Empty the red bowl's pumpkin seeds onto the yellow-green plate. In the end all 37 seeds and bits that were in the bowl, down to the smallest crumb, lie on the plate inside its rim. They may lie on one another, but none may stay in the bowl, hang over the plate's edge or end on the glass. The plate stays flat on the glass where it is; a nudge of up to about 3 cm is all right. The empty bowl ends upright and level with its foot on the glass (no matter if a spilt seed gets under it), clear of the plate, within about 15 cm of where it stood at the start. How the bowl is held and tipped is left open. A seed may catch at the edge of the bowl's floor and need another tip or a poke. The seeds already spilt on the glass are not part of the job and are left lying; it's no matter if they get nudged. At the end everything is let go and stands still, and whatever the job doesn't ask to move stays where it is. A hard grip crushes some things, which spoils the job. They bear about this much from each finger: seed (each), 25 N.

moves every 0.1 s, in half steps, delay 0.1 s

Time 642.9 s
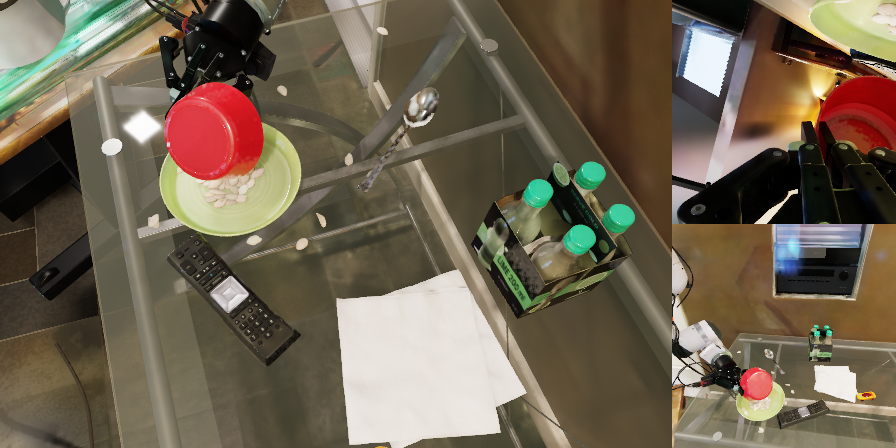C562 R455635353459515410589528464006e441513428

hold
hold
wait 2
R509498498509502498495
R515494496516502494495
R527490490528500486495
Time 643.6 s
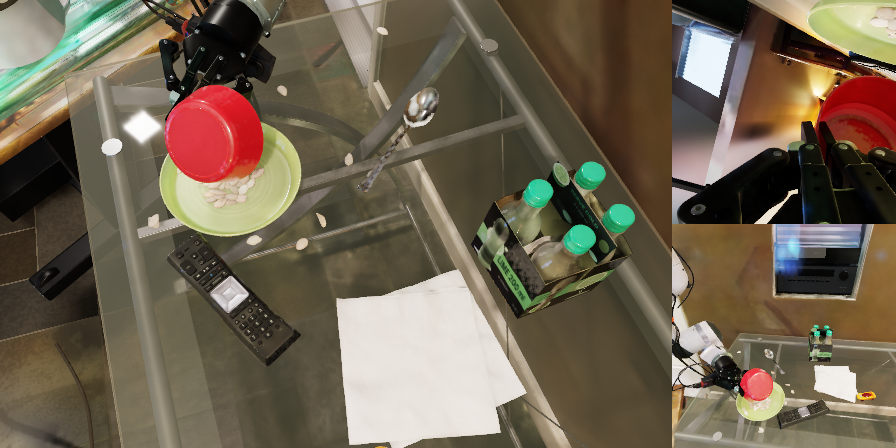C562 R456636353460516410590527465006e440512426

R537480484540500481495
R537474482550500479495
R535470484555500478495
R530472487557500479495
R529476491557498479495
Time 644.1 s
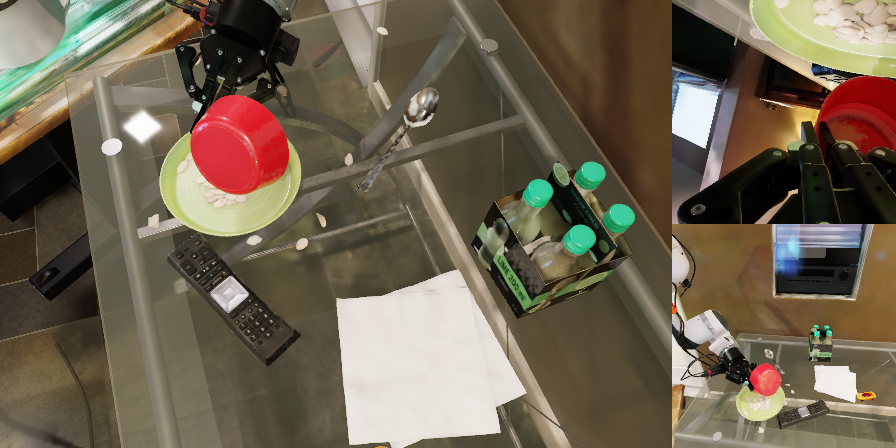C562 R465635348463543418593521470006e432504417

R529480492557498479495
R530484495555496478495
R530488495555496478495
R530490497555496478495
R531492499555498478495
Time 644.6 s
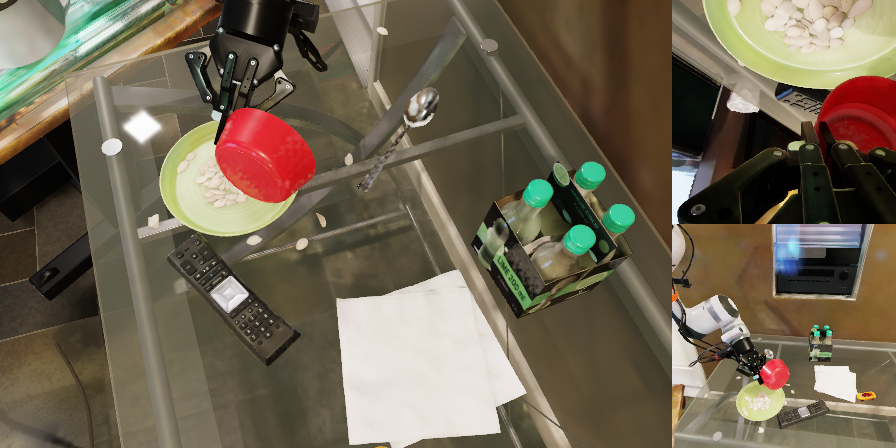C562 R473634344473571435596515477006e419495406

R533492500555498478495
R535492500555498478495
R537492499555498478495
R540490495553496478495
R545488492551496475495
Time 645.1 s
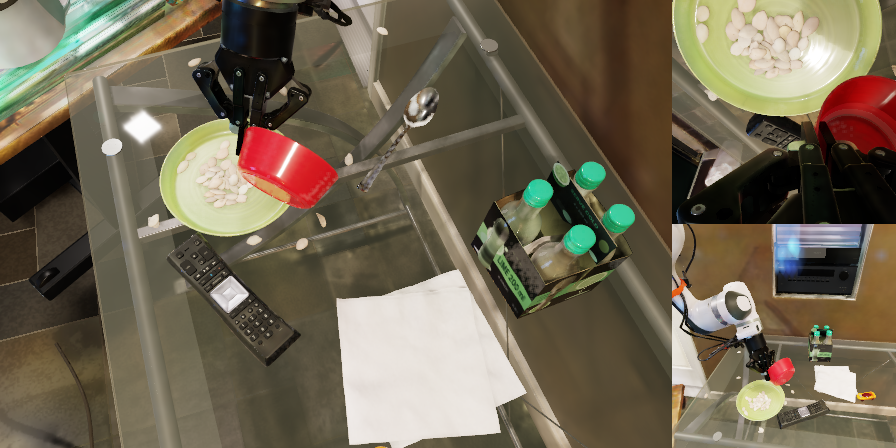C562 R480634342485592463598508480006e412493400

R547490491549496475495
R549492491549496475495
R551496492549494475495
R556502491549494475495
R559510487547494476495
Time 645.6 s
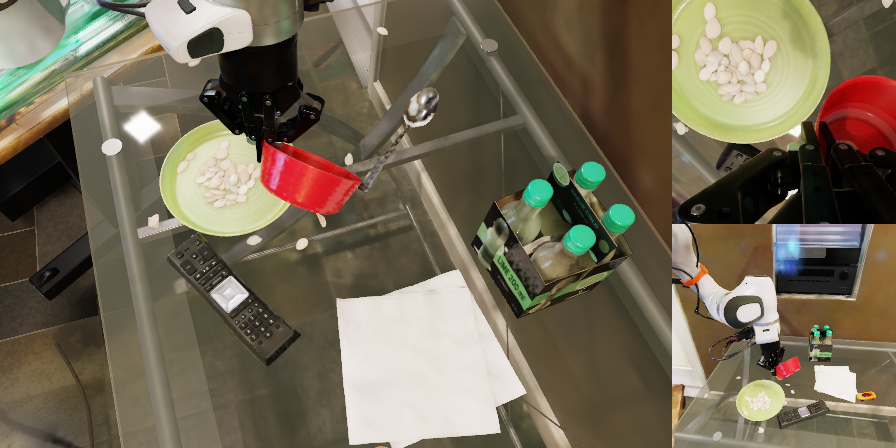C562 R487633339502600493598497480006e412494396

R559516487549494477495
R562522492550492479495
R565524495551492477495
R569528496551492475495
R571530497554492474495
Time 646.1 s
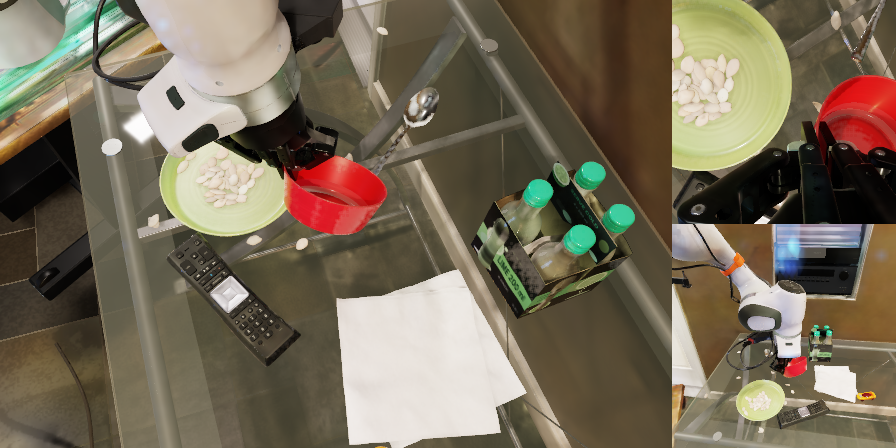C562 R494635335516596521597489478006e419499388

R573536497554494472495
R575542496554494472495
R575550496552494471495
R573554497550494471495
R564546501541494475495
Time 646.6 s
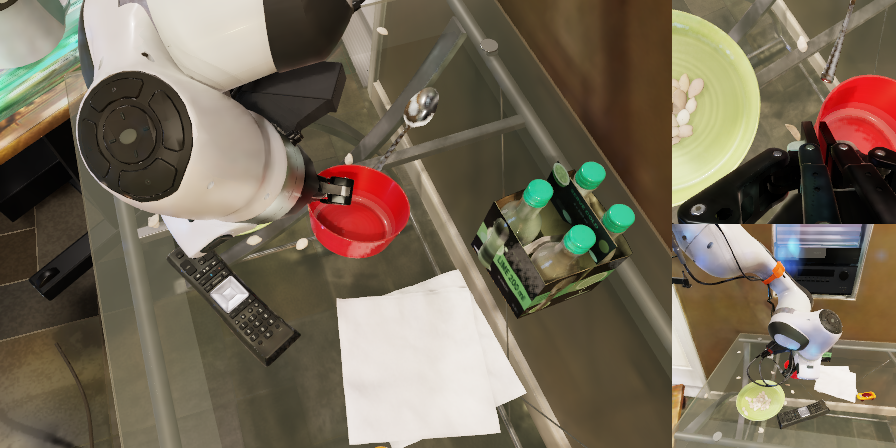C562 R501642332528583548595483474006e427509376

R557540503532494479495
R551532508525496481495
R548524514520496484495
R544518515518496486495
R539512516516496485495
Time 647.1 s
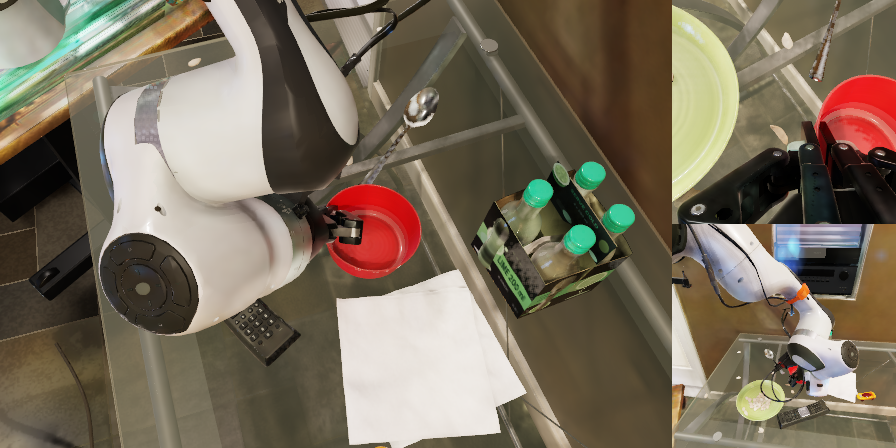C562 R504650331533575558594481472006e432519366

R536510515513498487495
R531510516511498488495
R529510517511498490495
R529508517511498490495
R528504519509498490495
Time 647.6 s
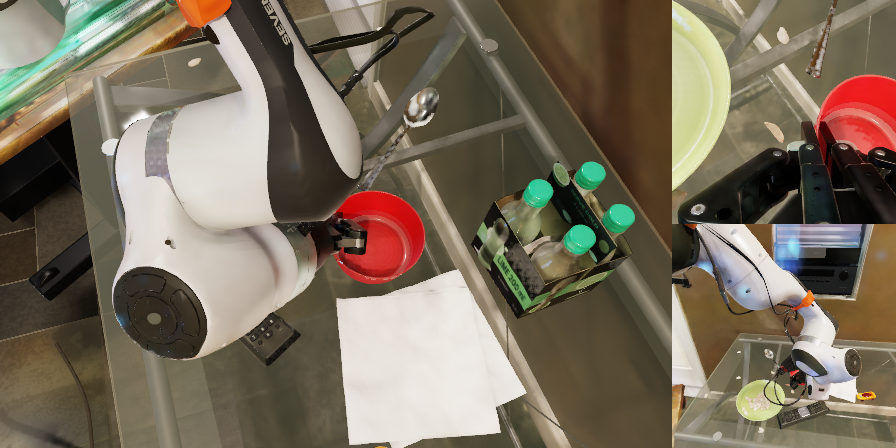C562 R506652330534572560594480472006e434522364

R526504519508498492495
R524504520508498492495
R522504520508498492495
R522504520508498492495
R522504520508498492495
R519502517506498493495
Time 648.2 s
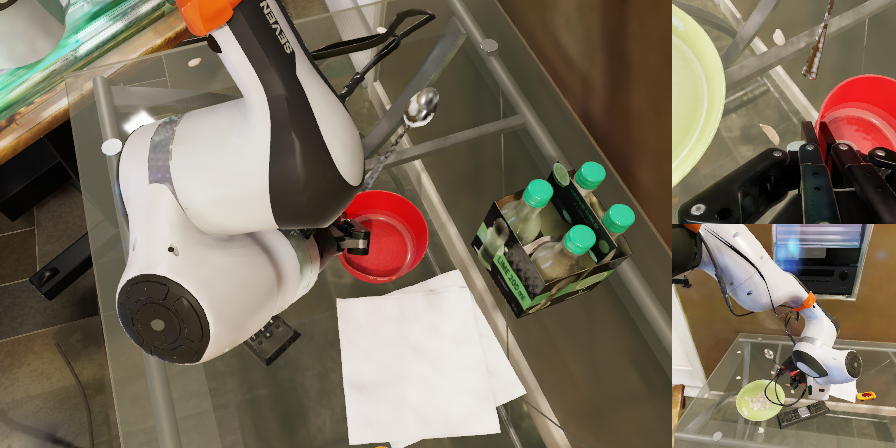C562 R508653331535570562593478471006e434524363

R512500509
R507498504
hold
hold
hold
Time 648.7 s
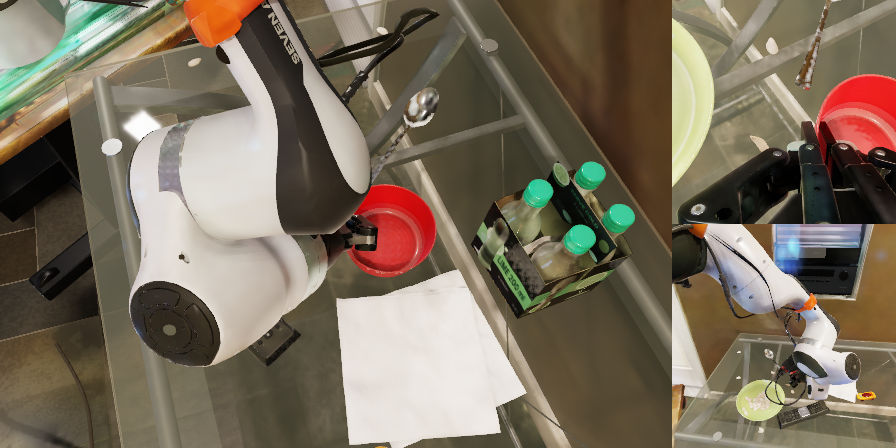C562 R509653332536569563593477472006e435525363

hold
R498500500500500500521
R498500500500500500521
R498498500500500500520
R498498500500500500510
hold
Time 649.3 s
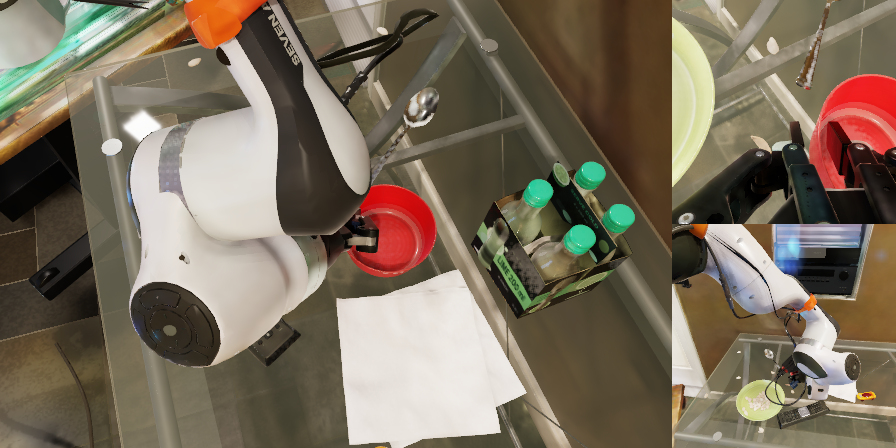C562 R509653332536569563593477472027e435525363

hold
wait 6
R495478495500500500509
R493460488500500500509
R484424473500500502532
R474396463500500502525
